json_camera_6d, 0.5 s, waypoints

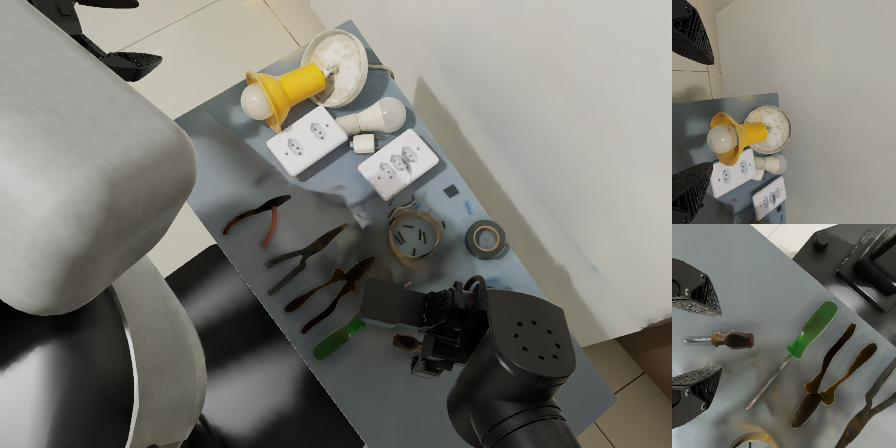R 121 165 881, -15 26 95, 21 -93 29, 50. L -250 -264 846, 73 -14 67, 42 87 -28, 92. Camera 971, 0 -30 -95
{"right": {"position": [0.121, 0.165, 0.881], "rotation": [-0.965, -0.246, -0.087, 0.211, -0.933, 0.292], "gripper": 0.050}, "left": {"position": [-0.250, -0.264, 0.846], "rotation": [0.540, -0.480, -0.692, 0.417, 0.866, -0.275], "gripper": 0.092}}

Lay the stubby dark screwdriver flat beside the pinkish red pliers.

{"right": {"position": [0.113, 0.183, 0.944], "rotation": [-0.962, -0.257, -0.096, 0.220, -0.931, 0.292], "gripper": 0.042}, "left": {"position": [-0.250, -0.264, 0.846], "rotation": [0.540, -0.480, -0.692, 0.417, 0.866, -0.275], "gripper": 0.092}}
